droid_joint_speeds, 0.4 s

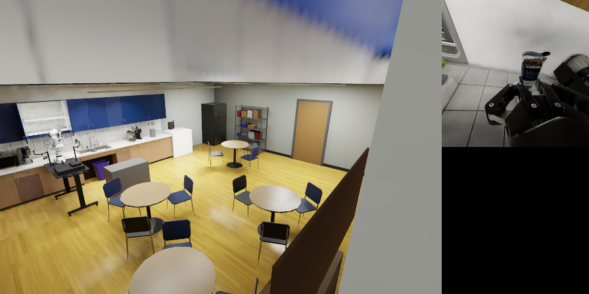R joints -13 -27 -6 -145 23 141 -50, 485 -122 431, 49 14 -86, -25 97 1, 32. Camera -5856 957 1906, 64 -71 -30, -74 -67 0

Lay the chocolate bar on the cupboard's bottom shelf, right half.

[-0.11, -0.11, 0.06, 0.39, -0.17, -0.40, 0.34, 1.00]
